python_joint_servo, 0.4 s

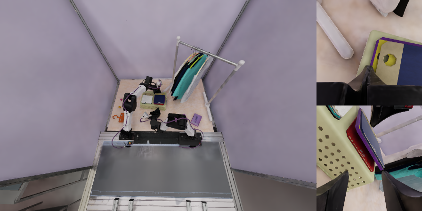R joints 79 122 49 72 74 -62, 242 32 110, 100 8 -2, 6 -47 88, 51. L joints -22 131 107 -25 47 39, 475 -7 106, 14 -85 -51, -99 -17 2, 0. Camera -164 -15 962, 47 3 -88, 1 -100 -3
right.servo_j([1.371, 2.130, 0.855, 1.263, 1.289, -1.075])
right.gripper.move(0.051)
left.servo_j([-0.389, 2.278, 1.875, -0.441, 0.824, 0.675])
left.gripper.move(0.000)

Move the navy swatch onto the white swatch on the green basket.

right.servo_j([1.365, 2.179, 0.930, 1.320, 1.293, -1.133])
right.gripper.move(0.050)
